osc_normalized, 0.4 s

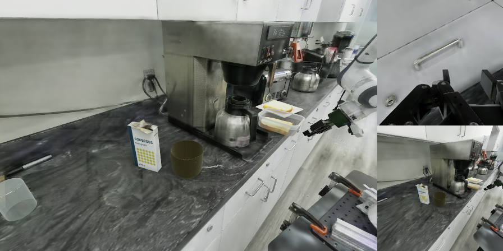R 392 -259 -37, 54 41 -74, -4 89 46, 47. Camera 53 634 438, 75 -46 -48, -53 -85 -1

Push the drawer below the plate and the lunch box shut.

[-0.061, 0.303, 0.223, -0.292, -0.134, 0.193, -0.05]
